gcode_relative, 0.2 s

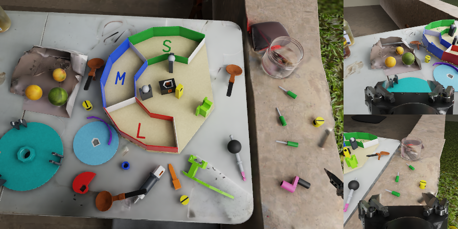R 290 -451 165, 75 30 -59, 35 -93 -3, 88. L 299 460 176, 76 -28 -59, -35 -94 0, 88. Camera 122 -27 896, 37 1 -93, 4 -100 0

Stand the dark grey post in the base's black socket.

T2 G91 G1 X1.3 Y-1.7 Z0.0 A0.1 B0.0 C-0.1 S87.8
